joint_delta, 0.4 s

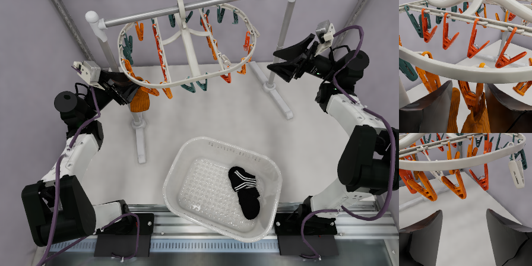R joints -8 95 67 53 -71 24, 430 -201 347, 43 89 15, 90 -43 -2, 54. L joints 12 74 44 50 55 -18, 378 240 338, 70 -68 20, -70 -71 2, 41. Camera -113 10 856, 49 4 -87, 0 -100 -4

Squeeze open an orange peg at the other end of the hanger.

R547472467460589442499 L500500500500500500501
